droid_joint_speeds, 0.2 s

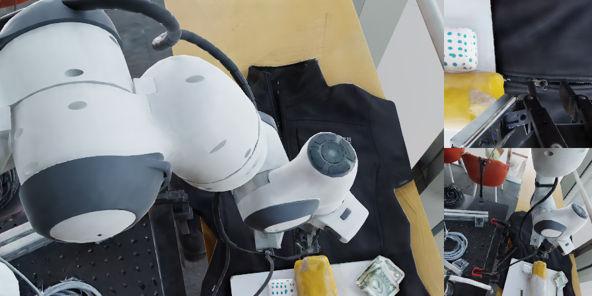R joints 5 43 2 -118 -4 161 13, 558 68 68, -2 0 -100, 5 100 0, 31. Camera 368 -222 1113, 6 42 -91, 99 -15 0

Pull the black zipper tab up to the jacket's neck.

[0.01, 0.05, 0.00, 0.02, 0.00, 0.03, 0.01, 0.65]
